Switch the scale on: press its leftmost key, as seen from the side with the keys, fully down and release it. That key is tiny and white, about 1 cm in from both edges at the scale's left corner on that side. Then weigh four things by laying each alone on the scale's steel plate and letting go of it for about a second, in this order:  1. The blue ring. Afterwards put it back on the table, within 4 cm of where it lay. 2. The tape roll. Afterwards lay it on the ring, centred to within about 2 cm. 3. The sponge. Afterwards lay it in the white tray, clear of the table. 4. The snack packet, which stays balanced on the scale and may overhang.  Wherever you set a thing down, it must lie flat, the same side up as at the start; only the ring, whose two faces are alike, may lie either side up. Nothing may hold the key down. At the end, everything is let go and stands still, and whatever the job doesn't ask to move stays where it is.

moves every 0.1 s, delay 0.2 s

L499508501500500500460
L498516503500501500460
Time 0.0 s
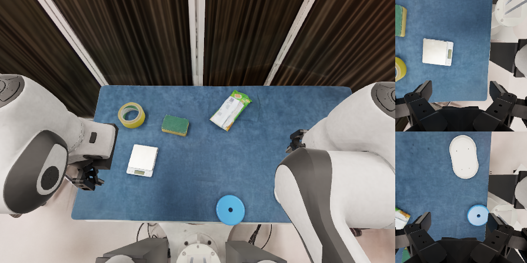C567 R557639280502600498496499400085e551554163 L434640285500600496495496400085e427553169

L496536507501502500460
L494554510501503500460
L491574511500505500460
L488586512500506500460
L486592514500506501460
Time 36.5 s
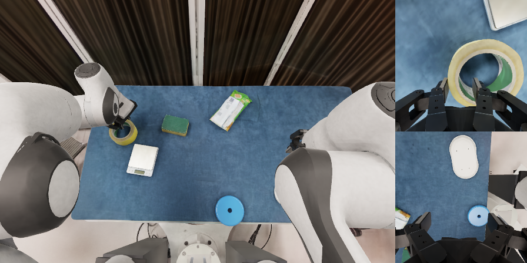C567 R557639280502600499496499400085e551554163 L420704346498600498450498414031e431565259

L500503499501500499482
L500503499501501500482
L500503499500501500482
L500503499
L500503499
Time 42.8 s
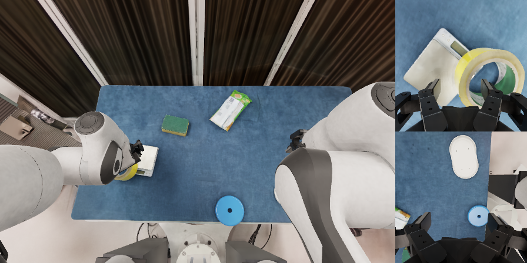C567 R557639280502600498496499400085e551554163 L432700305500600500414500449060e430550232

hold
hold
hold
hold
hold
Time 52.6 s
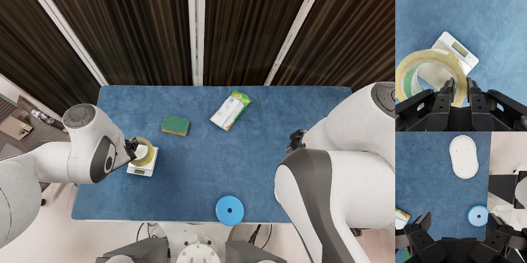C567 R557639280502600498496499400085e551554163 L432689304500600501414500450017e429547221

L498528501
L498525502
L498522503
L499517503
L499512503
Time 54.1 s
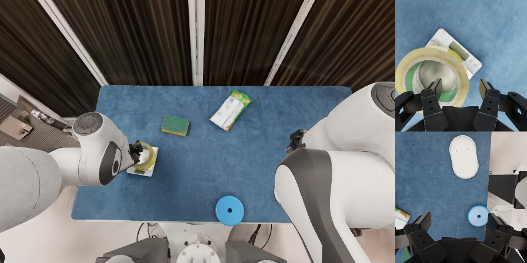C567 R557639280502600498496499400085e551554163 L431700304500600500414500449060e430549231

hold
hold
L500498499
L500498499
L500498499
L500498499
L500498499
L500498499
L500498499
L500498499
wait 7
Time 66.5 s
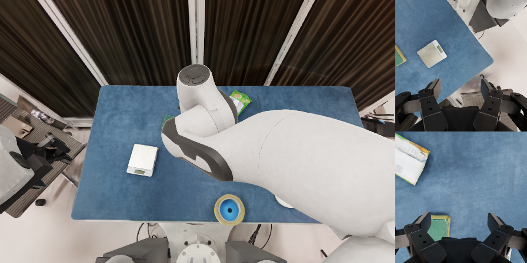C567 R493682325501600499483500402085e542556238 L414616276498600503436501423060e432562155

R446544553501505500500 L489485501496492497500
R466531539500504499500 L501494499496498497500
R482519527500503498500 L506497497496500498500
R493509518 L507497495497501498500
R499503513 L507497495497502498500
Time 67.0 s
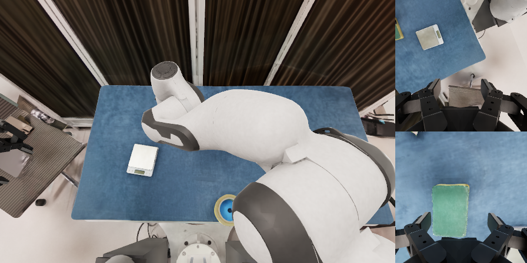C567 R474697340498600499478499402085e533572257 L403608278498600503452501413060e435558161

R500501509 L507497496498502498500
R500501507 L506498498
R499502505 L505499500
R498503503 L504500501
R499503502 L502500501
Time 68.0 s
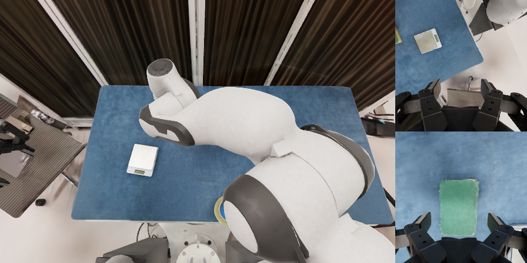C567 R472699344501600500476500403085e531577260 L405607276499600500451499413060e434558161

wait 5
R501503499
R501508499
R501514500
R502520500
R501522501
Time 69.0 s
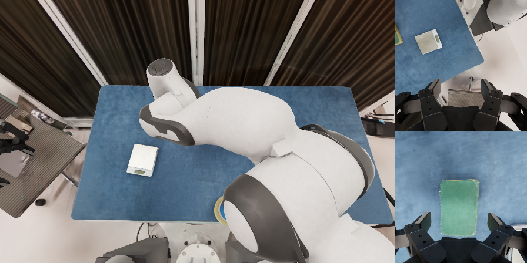C567 R473699344501600499476500403085e531577260 L405607276500600500450500413060e434558161

R500522502
R498521504
R497520504
R496518505
R496517505
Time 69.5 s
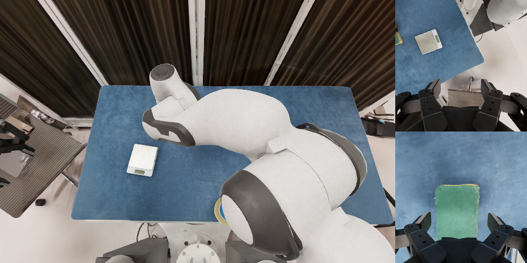C567 R474706343502600498476498403085e531579262 L405607276500600500450500413060e434558161

R496513505
R496509506
R496506506
R496504506
R496504506502500501460
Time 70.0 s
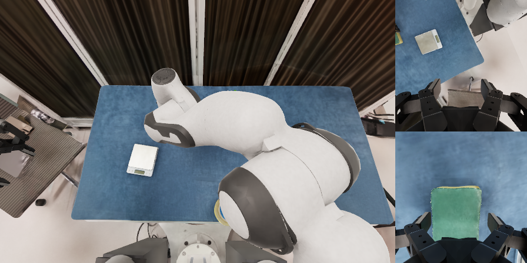C567 R474709343502600498477498403085e530581263 L405607276500600500450500413060e434558161

R496504506502500501460
R496505505502500501460
R497504503501500501460
R498503501501501501460
R499502501500501500460
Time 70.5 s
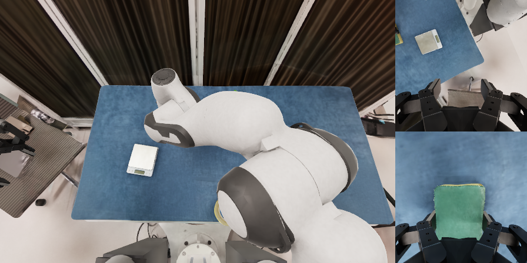C567 R473709344501600500477500403056e530582263 L405607276500600500450500413060e434558161

R500502500500500500460
R500501500500500500460
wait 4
R501496499
R501491499
R499479497
R497467495
R481461480499496500490
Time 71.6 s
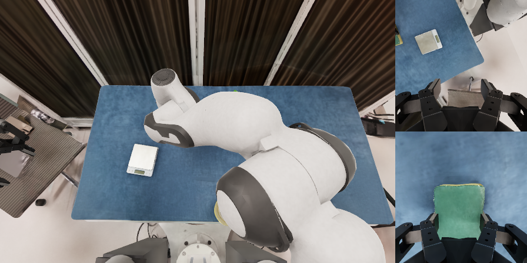C567 R473710345500600500476500403056e529582263 L405607276500600500450500413060e434558161

R466457463499492500490
R452462447498488499490
R446468435498486498490
R447473432498486498490
R450476433498486498490
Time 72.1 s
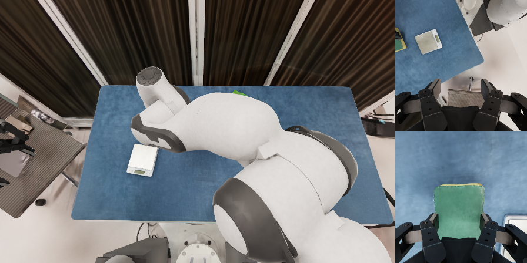C567 R458700337498600502486501401056e526578259 L405607276500600500450500413060e434558161

R461479443498488497490
R471480452499489497490
R488483469499493497490
R501486482499496498490
R510488491
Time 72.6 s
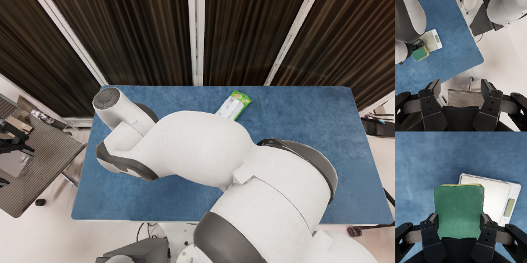C567 R438696319498600501500501400056e520575253 L405607276500600500450500413060e434558161

R513489494
R513489493
R512489492
R510489492
R507491493
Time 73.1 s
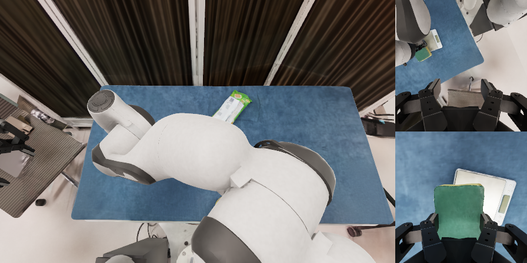C567 R438695317499600500501500400056e519574252 L405607276500600500450500413060e434558161

R504494495
R501498498
hold
R499503501
R498503502
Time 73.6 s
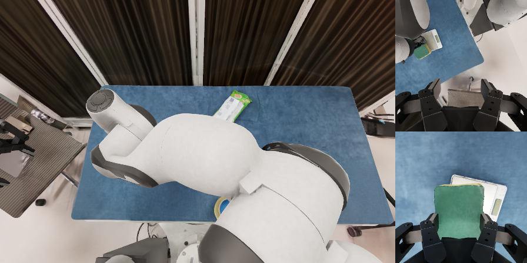C567 R440692315500600500502500400056e521572250 L405607276500600500450500413060e434558161

R498503502
R497502502
R497502502
R497502502
R497502502
R497502502
R497502502
R497501502
R497501502
R497500501
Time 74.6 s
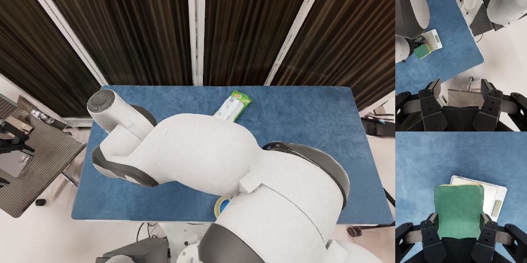C567 R440693315501600500503500400056e521572251 L405607276500600500450500413060e434558161

hold
hold
hold
hold
hold
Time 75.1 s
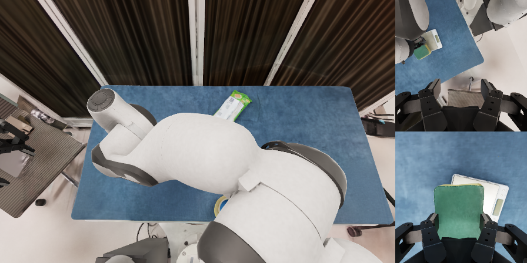C567 R439693316500600500503500400055e521573251 L405607276500600500450500413060e434558161

R502503496
R503507493
R506513487
R509518482
R510520482
R510519484
R509516489
R508515493
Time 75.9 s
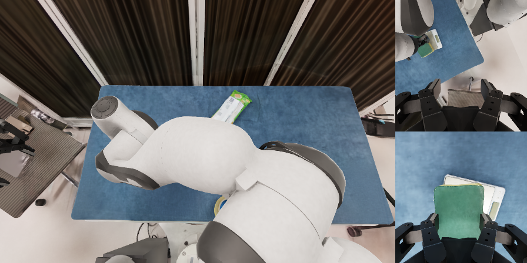C567 R440698312500600498504498400055e520573251 L405607276500600500450500413060e434558161

R507514496502502499490
R506513499503502499490
R506510500503502498490
R505506500503503498490
R505503500502503499490
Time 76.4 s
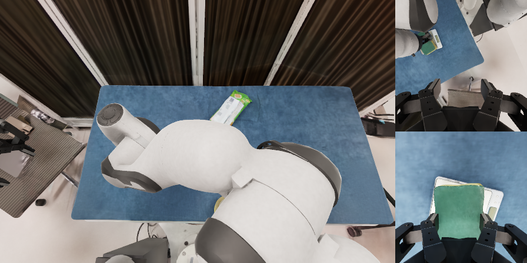C567 R441703309499600498504498400055e520574252 L405607276500600500450500413060e434558161

R504501501503502499490
R505501502503502499530
R505501502502502499530
R505501500502502499530
R504500499501501499522
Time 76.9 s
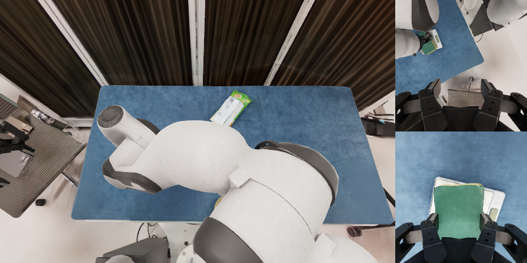C567 R441704310500600499504499400063e519574252 L405607276500600500450500413060e434558161

R503499499501501499513
R502498499
R501497500
R501497500
R502497500
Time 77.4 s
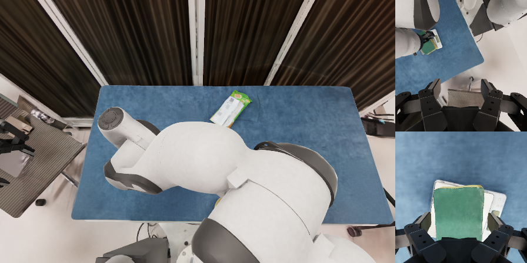C567 R442705310501600500502500400085e519574252 L405607276500600500450500413060e434558161

R502497499
R501498499
hold
hold
R500494499
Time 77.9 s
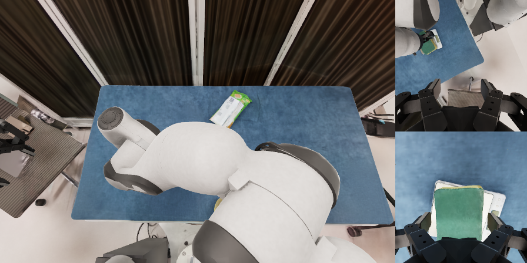C567 R442704310501600500502500400085e519574251 L405607276500600500450500413060e434558161

R500488500
R500488499
R501491499
R501495497
R501498496
R501500496
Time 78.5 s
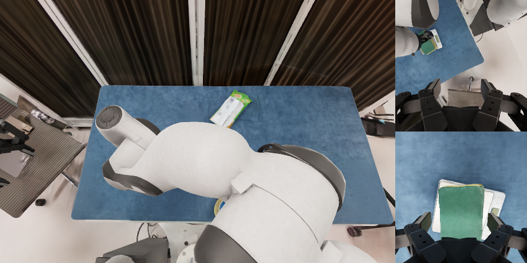C567 R442701310500600502502502400085e520572250 L405607276500600500450500413060e434558161

R501500496
R500499497
R499499498
R498499498
R498499499
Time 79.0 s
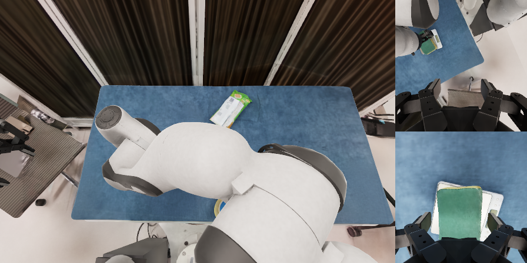C567 R443701310501600501502501400085e520572250 L405607276500600500450500413060e434558161

hold
hold
R500500502
R500500502
R500500502
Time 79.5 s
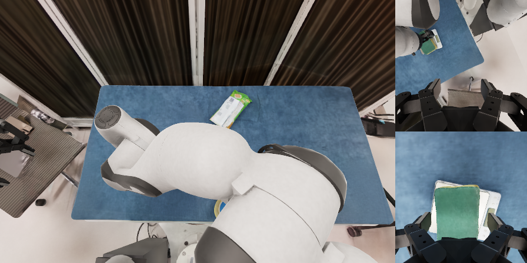C567 R443701309501600500502500400085e520572250 L405607276500600500450500413060e434558161

hold
hold
hold
hold
hold
R496506501500498500500
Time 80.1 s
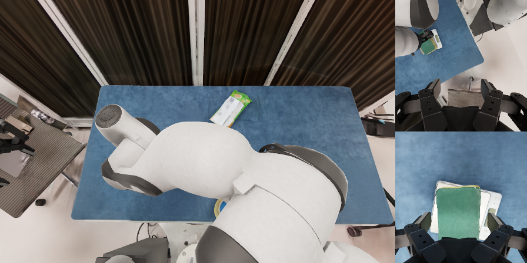C567 R443701309501600500502500400085e520572250 L405607276500600500450500413060e434558161

R493510501500497500500
R493515501
R493520501
R494518502
R495514503
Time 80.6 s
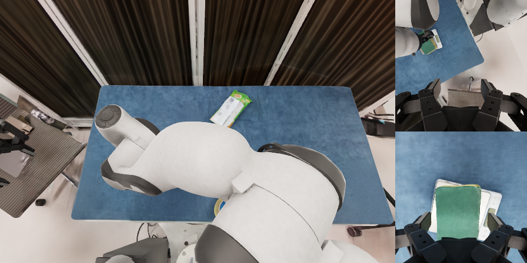C567 R442702309501600499504499400085e520573250 L405607276500600500450500413060e434558161

R495510504
R495507505
R495506505502499501460
R495506505502499501460
R496506504502499501460
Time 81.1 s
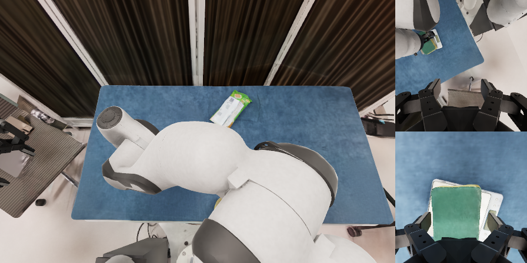C567 R442705309501600498504498400083e519574252 L405607276500600500450500413060e434558161

R497505503502499500460
R499503503502500500460
R500503502501500500460
R500502501501501500460
R501502501500501500460
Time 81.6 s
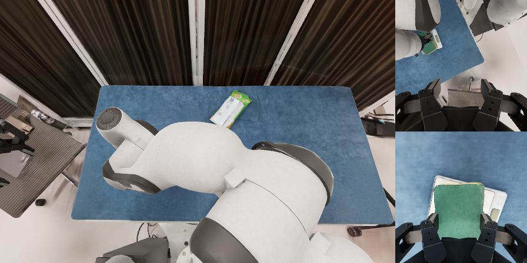C567 R441705309500600499506499400056e518575252 L405607276500600500450500413060e434558161

R501502501
R501502500
R501502500
R501502499
R501496499
R501491499
R503477498
R504463498
R523449493
R542438487
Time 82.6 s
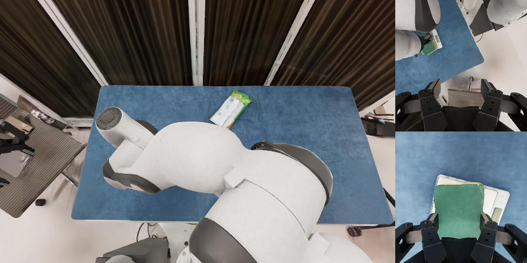C567 R440705311500600500505501400056e519574252 L405607276500600500450500413060e434558161

R566447478498498499490
R586460470498496499490
R597475464498496499490
R600485462499496500490
R599490461499496500490
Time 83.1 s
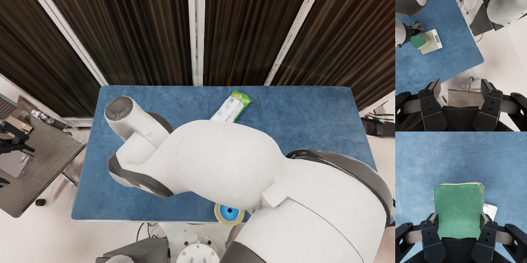C567 R454692311500600501505501400056e527564245 L405607276500600500450500413060e434558161

R598490461500496500490
R596490462500496500490
R595489463501496501490
R595489465501496501490
R596490466502496500490
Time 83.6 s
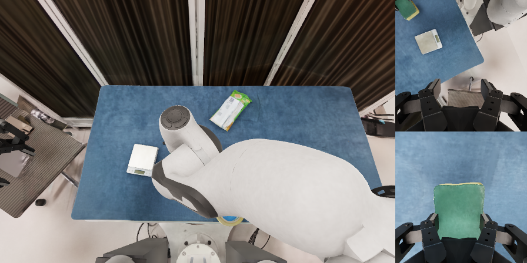C567 R488693302501600499507498400056e539553232 L405607276500600500450500413060e434558161

R596491467502496500490
R595491466502496500490
R593492466502496500490
R591493466502497500490
R590494467502497501490
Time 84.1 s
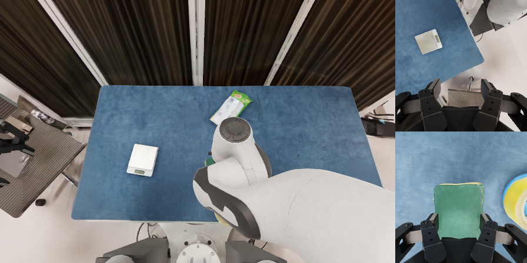C567 R521693294501600498511498401056e547548219 L405607276500600500450500413060e434558161

R589494467502497501490
R587495467501496501490
R586495468501496501490
R584498469502496500490
R582501470502495500490
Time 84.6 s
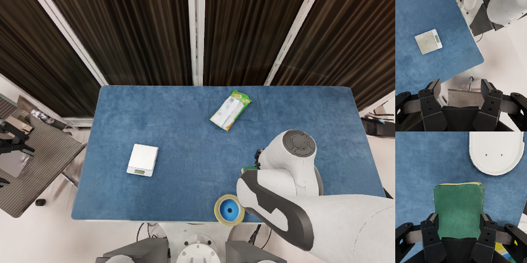C567 R558693285500600498513498401055e554546209 L405607276500600500450500413060e434558161

R569506472501496500490
R557510475501496501490
R533509482500497501490
R514508487500497501490
R502505491500497500490
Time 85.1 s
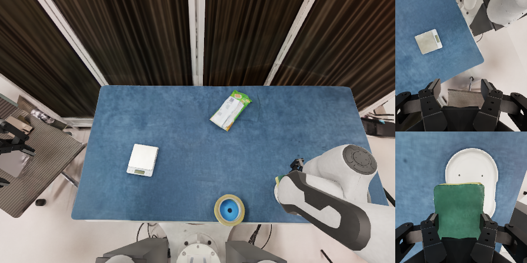C567 R585695278500600500514500401055e559546207 L405607276500600500450500413060e434558161

R497502494500497500490
R497500494
R497500494
R497500494
R497499494
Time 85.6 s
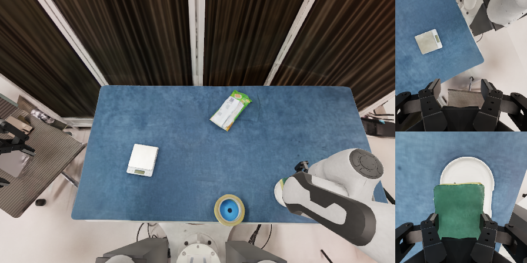C567 R586696277501600500515500401055e560546209 L405607276500600500450500413060e434558161

R498498496
R499497498
R500497499
R500497500
R500498500
